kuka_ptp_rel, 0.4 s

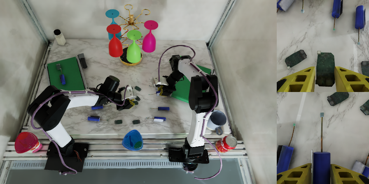R joints 12 118 89 -71 -29 -97, 329 -161 67, -23 45 -86, 95 28 -10, 22. L joints -36 95 45 3 32 28, 256 -5 68, 12 -77 -62, -98 -19 5, 24. Camera -175 -30 946, 49 0 -87, 4 -100 3

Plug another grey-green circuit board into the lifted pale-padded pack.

R: PTP_REL {A1 0.99, A2 -0.44, A3 -0.59, A4 0.85, A5 -0.22, A6 0.72}
R: GRIP(0.0)
L: PTP_REL {A1 -3.08, A2 0.47, A3 -0.09, A4 2.29, A5 -3.36, A6 -3.19}
L: GRIP(0.0)
